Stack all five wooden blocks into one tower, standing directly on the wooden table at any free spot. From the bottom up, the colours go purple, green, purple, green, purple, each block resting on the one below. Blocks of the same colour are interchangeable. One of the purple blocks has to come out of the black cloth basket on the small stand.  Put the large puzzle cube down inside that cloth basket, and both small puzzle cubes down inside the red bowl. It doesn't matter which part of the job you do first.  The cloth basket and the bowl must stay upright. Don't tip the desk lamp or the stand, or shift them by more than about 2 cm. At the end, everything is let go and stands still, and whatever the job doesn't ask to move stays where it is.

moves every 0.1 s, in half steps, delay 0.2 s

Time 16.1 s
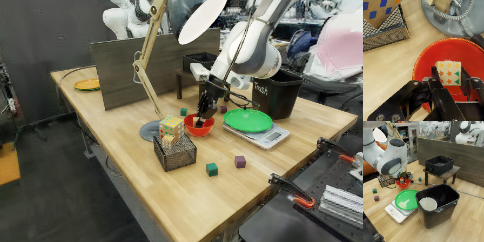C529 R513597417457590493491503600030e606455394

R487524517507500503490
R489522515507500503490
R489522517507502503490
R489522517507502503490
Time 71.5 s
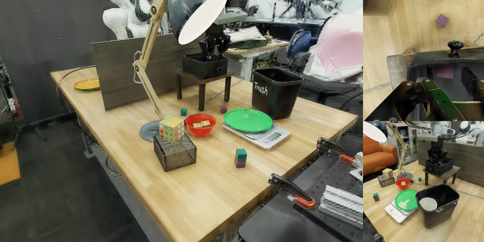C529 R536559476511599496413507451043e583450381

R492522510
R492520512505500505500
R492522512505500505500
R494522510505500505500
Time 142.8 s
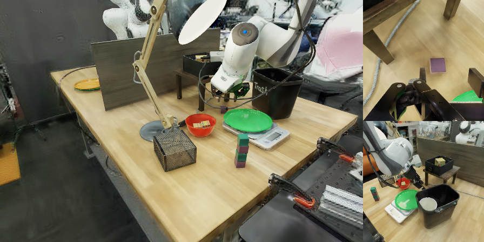C529 R545591454504581559600498496060e587445377

R493518487489496505500
R494514483491496504500
R494512481491496504500
R494512481491496504500
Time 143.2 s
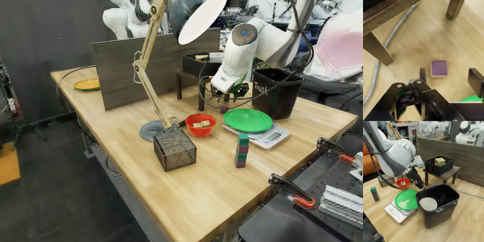C529 R545592456503582557600498497060e587446379

R494512481491496504500
R497510484493498504500
R498506490
R499504494
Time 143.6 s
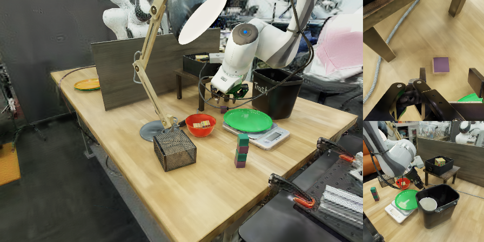C529 R544593455501583556600499499060e587446379

hold
hold
hold
hold
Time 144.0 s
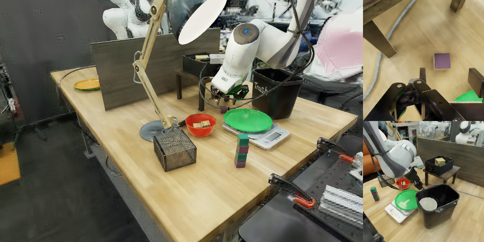C529 R544594454501584554600500499060e586447379

R501504504502500500488
R501510506502498500488
R501512506502498500492
R500514510
R499516513504498501500
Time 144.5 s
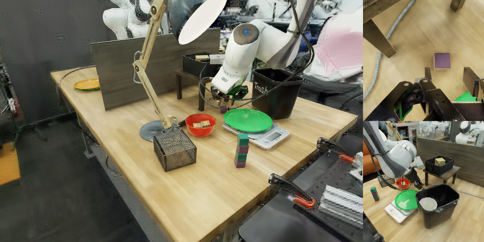C529 R544595454501584554600500499048e586447380

R498514511
R498514511507500503500
R496516511507500503500
R496512511507500503500
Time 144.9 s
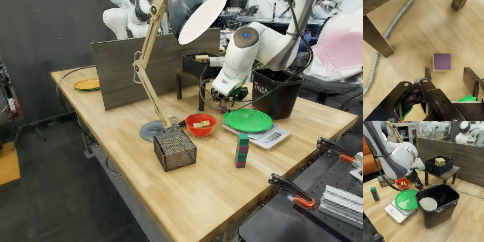C529 R545597455501584554600499501048e586449381

R495512515507502503500
R495512515509502502500
R495510515509502502500
R495512515509502502500
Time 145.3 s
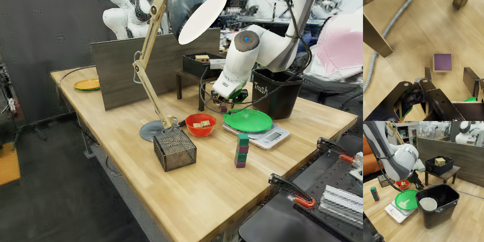C529 R545599455500584554600499502048e585450383

R496512517507502503500
R496510517507502503500
R494510518507502503500
R494512518507502503500
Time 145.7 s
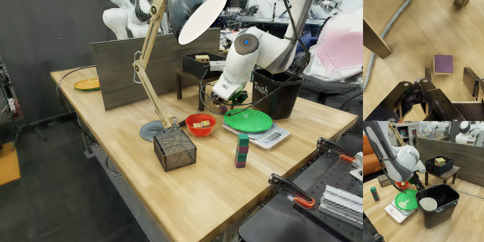C529 R545601457500584555600499502048e584452384

R493510516507502503500
R493512514507502503500
R493512514507502503500
R493510514507502503500
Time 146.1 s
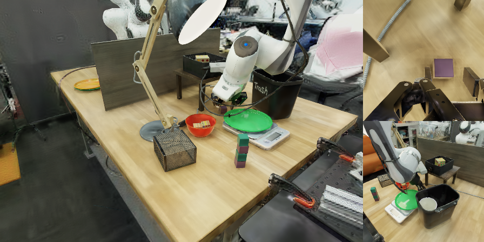C529 R545603458500584555600499502048e584454385

R493508514507502503500
R492504512507502503500
R492500510507502503500
R492498508507502503500
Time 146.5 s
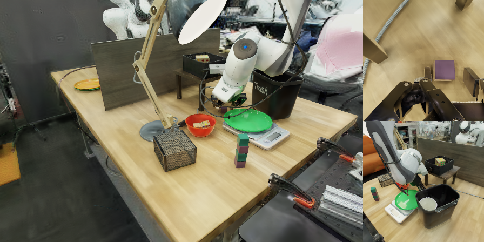C529 R545604459500584555600499502048e584455387

R493498506507502503500
R493498506507502503500
R495498505506504501500
R497498505
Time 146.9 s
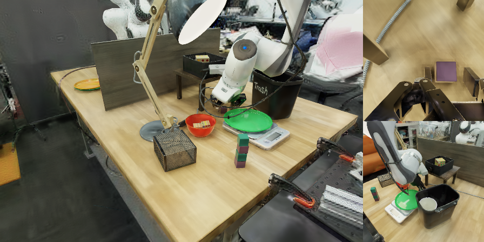C529 R545605460499583556600499502048e584455387

hold
hold
hold
hold
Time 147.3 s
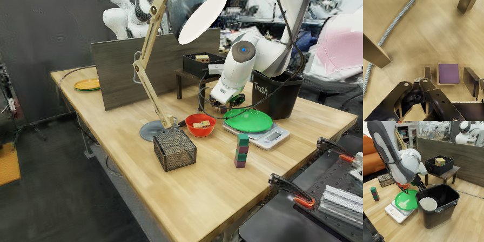C529 R544604460500582558600500501048e583456387

R502500498498500500460
R502500498498500500460
R502500498498500500460
R502500498498500500466
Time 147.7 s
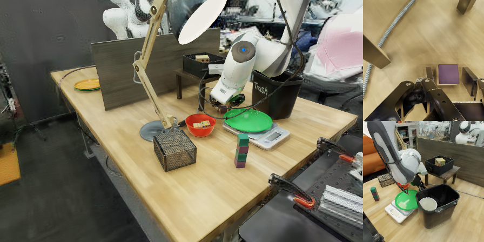C529 R544604460500582558600500501039e583456387

R502500498498500500474
R502500498498500500474
R502500498498500500474
hold
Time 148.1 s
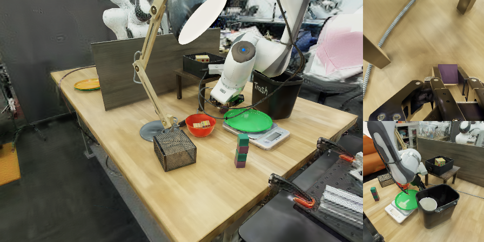C529 R544604460500582558600500501026e583456387

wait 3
R500492492
R501482485
R500464473
R502446463
R506420443503498497490
R507400429505496497490
